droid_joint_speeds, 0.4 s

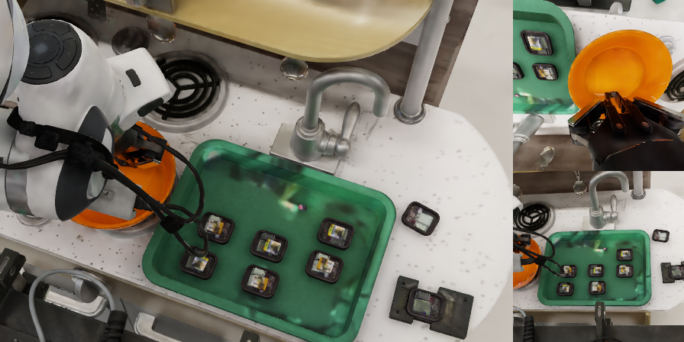R joints 19 55 -3 -117 7 186 3, 570 142 36, 24 3 -97, -11 99 0, 19. Camera 153 -209 954, 44 18 -88, 38 -93 0

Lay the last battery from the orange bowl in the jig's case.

[0.01, -0.17, -0.01, -0.13, 0.00, -0.04, 0.00, 0.90]
